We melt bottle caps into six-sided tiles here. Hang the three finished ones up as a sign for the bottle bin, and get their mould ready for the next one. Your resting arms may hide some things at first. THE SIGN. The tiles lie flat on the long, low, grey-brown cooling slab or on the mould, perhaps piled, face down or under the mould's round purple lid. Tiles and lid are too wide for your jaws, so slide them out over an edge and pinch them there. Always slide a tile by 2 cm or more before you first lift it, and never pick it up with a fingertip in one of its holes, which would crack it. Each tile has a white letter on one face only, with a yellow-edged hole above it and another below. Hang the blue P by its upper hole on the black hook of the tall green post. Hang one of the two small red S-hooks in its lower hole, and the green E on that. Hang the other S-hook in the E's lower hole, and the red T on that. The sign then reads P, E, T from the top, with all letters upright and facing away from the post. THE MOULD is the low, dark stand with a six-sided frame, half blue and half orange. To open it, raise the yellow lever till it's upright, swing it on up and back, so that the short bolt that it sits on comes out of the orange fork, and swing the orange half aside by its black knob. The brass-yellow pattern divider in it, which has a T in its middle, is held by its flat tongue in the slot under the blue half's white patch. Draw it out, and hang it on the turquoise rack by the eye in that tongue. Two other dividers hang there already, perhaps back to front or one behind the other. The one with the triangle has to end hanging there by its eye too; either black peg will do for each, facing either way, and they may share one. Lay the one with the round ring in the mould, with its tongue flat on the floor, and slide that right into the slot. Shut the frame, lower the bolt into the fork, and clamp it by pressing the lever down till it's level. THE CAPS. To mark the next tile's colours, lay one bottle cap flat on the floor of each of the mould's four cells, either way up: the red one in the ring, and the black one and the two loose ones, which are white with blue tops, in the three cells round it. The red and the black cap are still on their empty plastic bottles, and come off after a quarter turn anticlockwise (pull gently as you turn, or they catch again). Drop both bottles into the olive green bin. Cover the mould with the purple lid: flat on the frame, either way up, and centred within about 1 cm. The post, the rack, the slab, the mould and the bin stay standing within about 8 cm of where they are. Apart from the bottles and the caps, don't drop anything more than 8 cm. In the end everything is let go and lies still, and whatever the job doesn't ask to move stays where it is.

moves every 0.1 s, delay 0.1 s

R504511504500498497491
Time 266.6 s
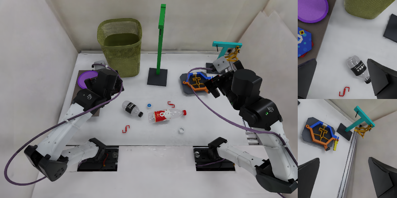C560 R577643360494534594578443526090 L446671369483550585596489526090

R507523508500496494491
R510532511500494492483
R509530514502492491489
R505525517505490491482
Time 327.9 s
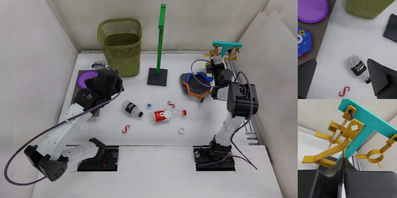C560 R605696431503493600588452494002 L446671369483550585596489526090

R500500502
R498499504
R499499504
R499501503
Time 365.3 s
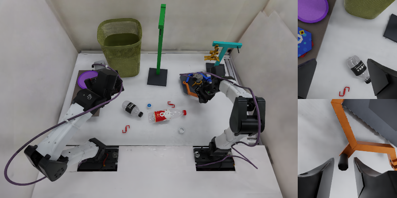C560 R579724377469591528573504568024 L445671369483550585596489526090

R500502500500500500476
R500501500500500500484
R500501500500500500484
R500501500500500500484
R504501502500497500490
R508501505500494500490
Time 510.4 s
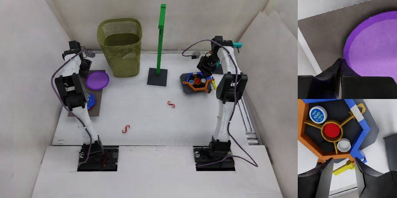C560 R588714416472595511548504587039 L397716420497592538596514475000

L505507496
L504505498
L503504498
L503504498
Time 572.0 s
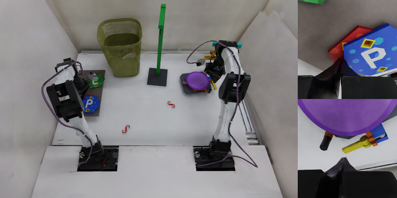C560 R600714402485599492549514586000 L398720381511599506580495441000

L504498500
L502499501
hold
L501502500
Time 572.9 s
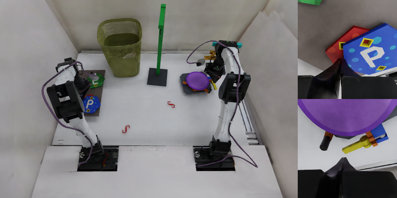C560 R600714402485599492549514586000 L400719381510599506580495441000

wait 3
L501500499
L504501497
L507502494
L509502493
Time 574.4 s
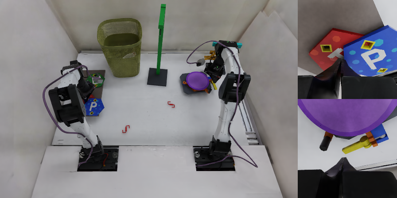C560 R600715402485599492549514586000 L405720377509599507580497440000

L508500495
L505500497
L502500499
L502500499
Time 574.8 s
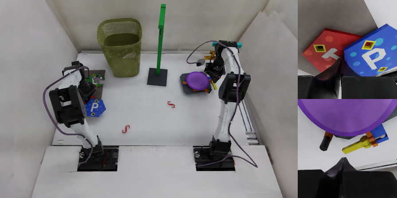C560 R600715402485599492549514586000 L407720376509599506580497441000

L502500499
L502500499
L502500499
L502500499
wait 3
R488500496501504503514 L497500503
R476500492503507505507 L493500506
R464501488504510507508 L490499509
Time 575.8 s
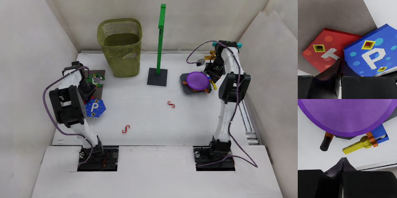C560 R598717401483598490551518584010 L407720376509599506580497441000

R457493489507512508500 L487499512
R451484495512513509505 L486493512
R449483497513514510500 L486487511
R450488495512516510507 L488481508
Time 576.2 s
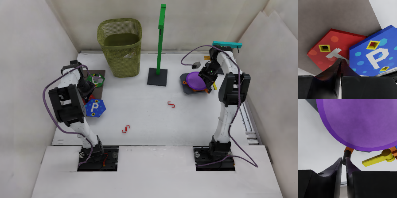C560 R586717395475597493558520579010 L405719378510599507581496442000

R449491495512516511505 L489479507
R461492499510513509500 L491486504
R460491500511513509506 L489490511500499500500
R459490500511514510505 L488493520501495500500
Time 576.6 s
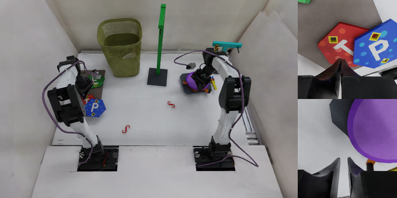C560 R574717391469595500566521573015 L404713379510599508581497442000

R463492497510512509500 L487494523502495500500
R458490497510512510506 L486496528503492501500
R456489499511514510506 L487498528503490500500
R460491499510513510500 L487499527502490500500
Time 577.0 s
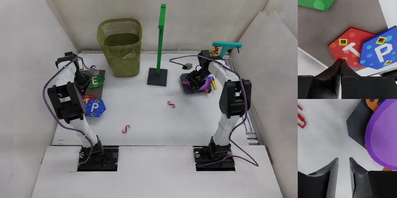C560 R562717387463593509573523565025 L402711386510599512584498446000

R456490497510513511506 L487501529503489500500
R454489499511514512506 L487502528503488500500
R452490497511515512505 L487503530504488500500
R448490497509514513508 L486503531504488500500
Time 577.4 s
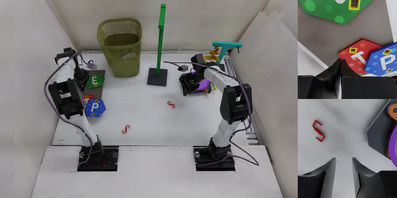C560 R550718383458589516578526557031 L400711394509598515589499454000

R448489499507514514507 L486503530504488501500
R449490500506514515505 L486503530504488501500
R463491502505511512500 L488502522503490501500
R462491501503509513508 L487502522503491501500
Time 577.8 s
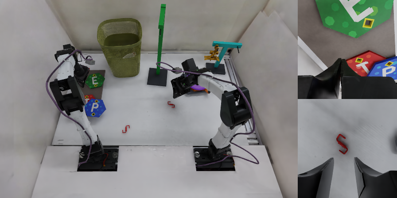C560 R537718380453586521581532549038 L398711400508598519592500461000

R459489501501507514508 L487503523503491501500
R451491498499506516506 L486503527504490501500
R460494497500504513500 L487504522503492501500
R459498496498504514507 L488504519503492501500
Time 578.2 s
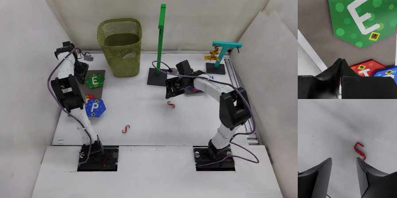C560 R524716378445580522580543543046 L397711407507597523595501469000

R458502496496504514507 L487503520503492501500
R452504494493504516506 L486503523504491501500
R460503495495502513500 L487503520503493502500
R459501495495503514508 L487505518502492501500
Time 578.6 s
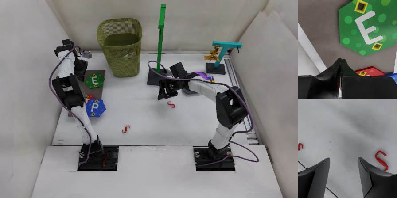C560 R513718375437576518576554536053 L396712411506596526597501475000

R457498495496503515507 L487504519503492501500
R449498494495503517505 L486503523504491502500
R459499494496502514500 L487504517503493502500
R459500494496502514508 L488504512502495502500
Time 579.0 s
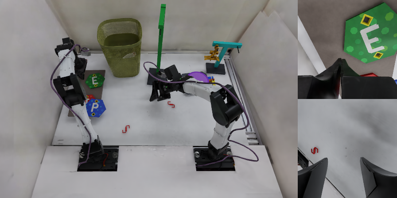C560 R501718373430570515570564530060 L395712416505596528598501481000

R458498495495503515508 L489504507501496502500
R450498493495503517506 L489503506501497502500
R459498493496502515500 L489503507501498503500
R458496493496502515500 L489502507501498503500
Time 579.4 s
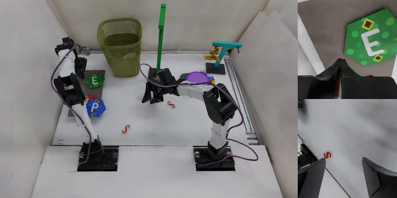C560 R492720371424564512565572523067 L395712416505596528598501482000

R457494495496503517500 L490503505500498503500
R450495494495504518500 L491502502
R459495494497502515500 L494501500
R458492494497502516500 L497499500
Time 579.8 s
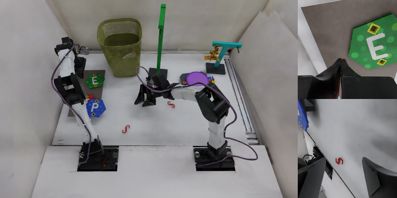C560 R479722367418557509557581513067 L392713418502596529599502484000

R456487496497503518500
R449487496496504520500
R458487497498503517500
R455483497498503518500
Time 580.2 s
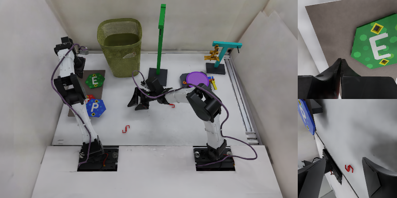C560 R468725363413550507550587504067 L392712418501596529599504484000

R453477499499503520500
R447476500498504522500
R457479498499503518500
R462481498500503516500
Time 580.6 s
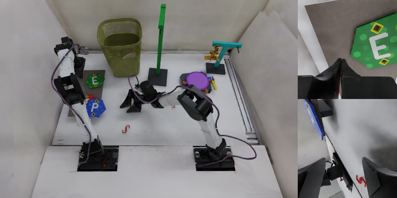C560 R456726361408540505540592496067 L392713417501596529599503484000

R467480502501504515500
R466479506503504515500
R469482504503504513500
R476483503504503511500
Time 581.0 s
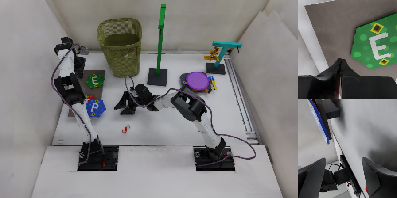C560 R449725360406533505533594492067 L392713417501596529599503484000

R480484505505503509500
R483484507506503508500
R483486508506503508500
R484488506506503507500
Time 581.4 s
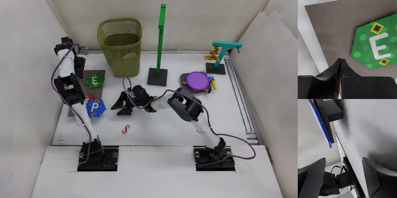C560 R445725360405531505530595491067 L392713417501596529599503484000

R483489505506503507500
R483489505506503506500
R486487505506503506500
R489486505506503506500
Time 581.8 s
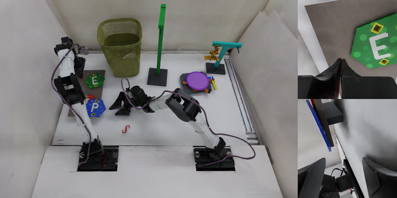C560 R442726361405530505530595491067 L392713417501596529599503484000

R492486505506503506500
R493487505506502506500
R493487504506502506500
R493487504506502506500
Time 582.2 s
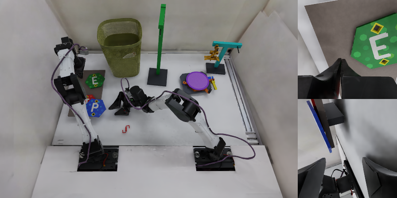C560 R442726361405530506530595491067 L392713417501596529599503484000

R493487504506502505500
R494488503505502505500
R496491502503501503500
R499494502
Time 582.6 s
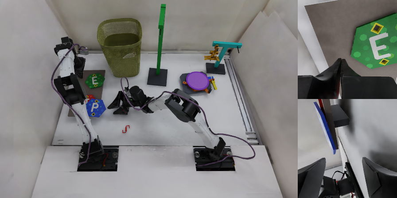C560 R440724361404526508525597494067 L392713417501596529599503484000

R500498502
hold
hold
hold
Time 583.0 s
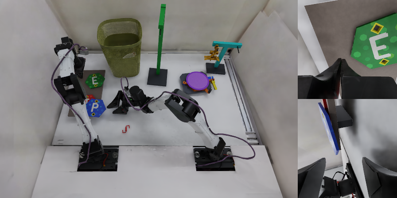C560 R440723362404525509525597495067 L392713417501596529599503484000

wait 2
R498500500
R496499500
R491499501
R487503500
R485508499
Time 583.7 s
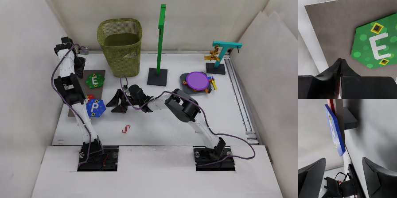C560 R437719363403522509522598497067 L392713417501596529599503484000

R484512496498500496500
R485514495497500496500
R485513495497500496500
R490512496497500497500
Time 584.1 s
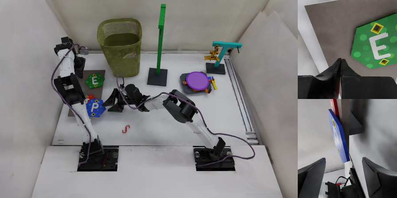C560 R432720363403522509522598498067 L392713417501596529599503484000

R494509497497500496495
R496506497497500496495
R496503497497500497489
R495501497497500497492
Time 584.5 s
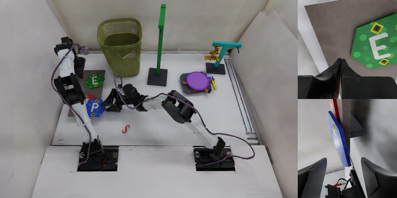C560 R430719364403523509522597497061 L392713417501596529599503484000

R495502496497500497487
R495502495497500497491
R496504495497500497494
R498507495497500497500
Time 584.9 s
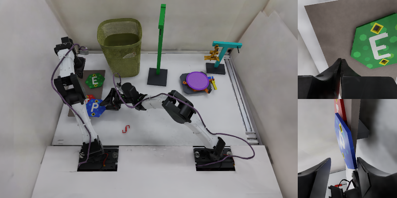C560 R429717364403523509522597498048 L392713417501596529599503484000

R499508495497500497500
R499508496497500497500
R499508496497500497500
R499507496497500498500
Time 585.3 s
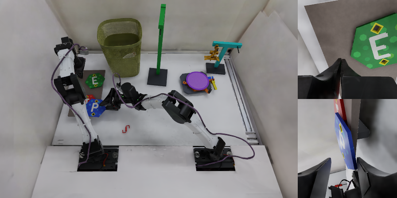C560 R429717364403523509523597497048 L392713417501596529599503484000

R499507496498500498500
R500506496
R500504498
R501502500
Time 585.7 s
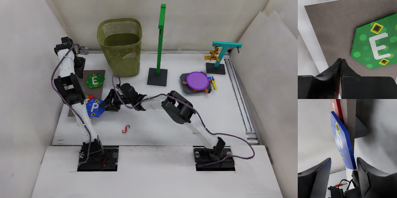C560 R428719363404525508525597495048 L392713417501596529599503484000

hold
hold
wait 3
R501501501500500500460
R501501501500500500460
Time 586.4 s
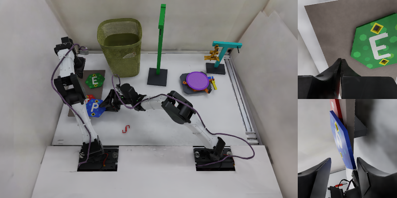C560 R428719363404525508525597495037 L392713417501596529599503484000

R501501501500500500463
R501501501500500500490
R501504500499500499491
R502507500498500497492
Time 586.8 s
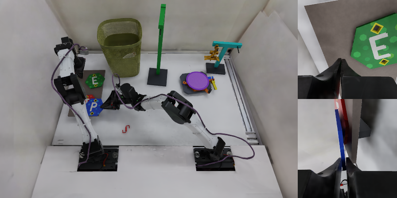C560 R428717363403522509522597496009 L392713417501596529599503484000

R503508500498500496492
R503508500498500496492
R502508499498500497492
R502508498498500497492
R502508498498500497492
R502508499499500497492
R502508499499500497492
R502507499499500497492
R502506499
R502506500
R502506499
R502506499
R502506499
R502506500
R502506499
R502506499
R502506499
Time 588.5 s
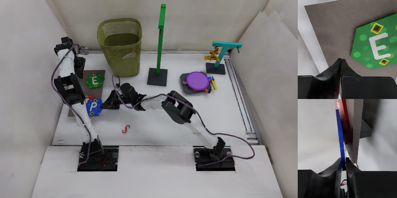C560 R428717363403523509522597496008 L392713417501596529599503484000

R502506500
R501506499
R501506499
R501499499
R500492500
R500485500
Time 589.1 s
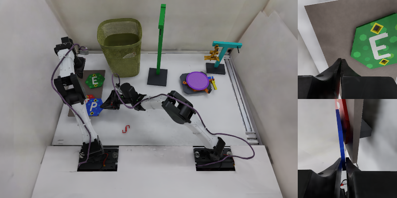C560 R428716363403524509523597496008 L392713417501596529599503484000

R499479500
R498476501
R497473501
R497469501501500504493
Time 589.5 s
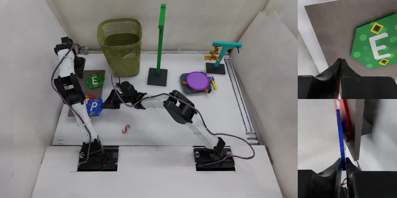C560 R429715362404528508528596494008 L392713417501596529599503484000

R496465501502500505493
R496462502503500506493
R495460502503500506493
R505452505508500508493
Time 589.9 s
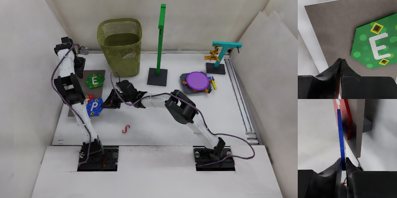C560 R430713362405532508531595492007 L392713417501596529599503484000

R516445507513499509493
R526438509517499511493
R530433510520498512494
R532428516522498514495
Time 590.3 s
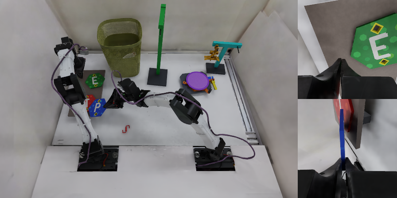C560 R438710360407536508536593497006 L392713417501596529599503484000

R518432514519498515495
R517424513521497518495
R503421510520497521495
R497422509518498522495
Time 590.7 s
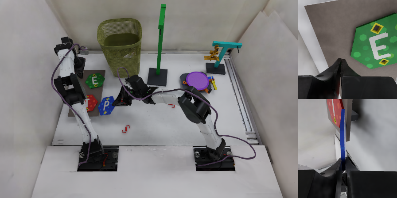C560 R448710362410542509542591504006 L392713417501596529599503484000

R490423509516498523495
R486423509515498524495
R484421510515498525495
R484419510515499526495
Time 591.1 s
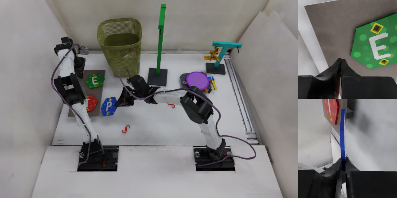C560 R450711362410544509544590505006 L392713417501596529599503484000

R483420510515499526495
R483426510514499525495
R502424513519498523495
R521427516524497519495
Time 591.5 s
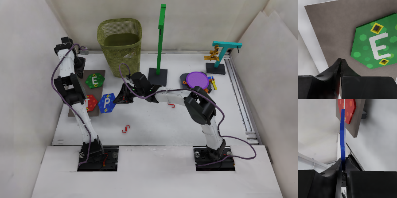C560 R449698363406534510535593511006 L392713417501596529599503484000

R539429517528497516495
R549433516532497513495
R550442513533497510495
R548452510532496507495
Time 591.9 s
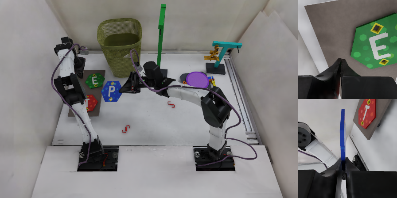C560 R464675368403520515524592531006 L392713417501596529599503484000

R548461509530495505495
R548464510529495504495
R549466510529496503495
R549465510529496503495
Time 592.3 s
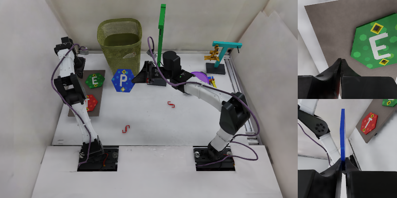C560 R481660371402513517520583553006 L392713417501596529599503484000

R548464509530495502495
R548464510530495502495
R547463511530495502495
R547457512530495503495
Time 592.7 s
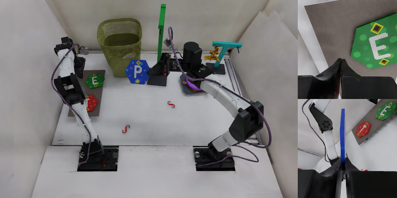C560 R499649374402508518519569570006 L392713417501596529599503484000

R538460510528495503495
R529466509525494503495
R521475508521494502495
R519481510518495501495
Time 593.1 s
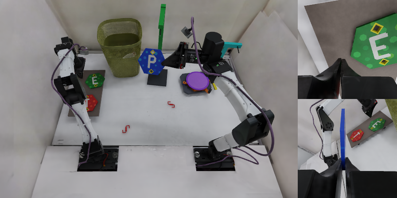C560 R512638375402503518516556581006 L392713417501596529599503484000

R514487519515497501495
R511491528513498501495
R504497534510498501495
R499505539507499501495
